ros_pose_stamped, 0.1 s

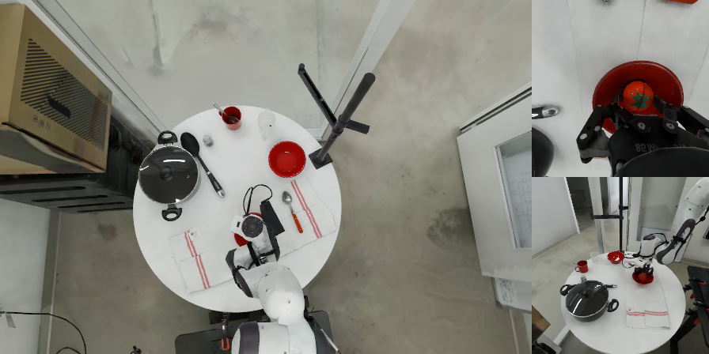R 532 -88 37, 0 1 -100, -95 -31 0, 75. Camera 470 -126 1424, 20 -3 -98, -16 -99 0
pose: {position: {x: 0.5324, y: -0.0878, z: 0.0373}, orientation: {x: -0.810, y: 0.586, z: 0.003, w: 0.003}}
gripper: {position: 0.0755}

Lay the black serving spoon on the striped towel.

pose: {position: {x: 0.5316, y: -0.0885, z: 0.0505}, orientation: {x: -0.811, y: 0.585, z: 0.004, w: 0.002}}
gripper: {position: 0.0750}
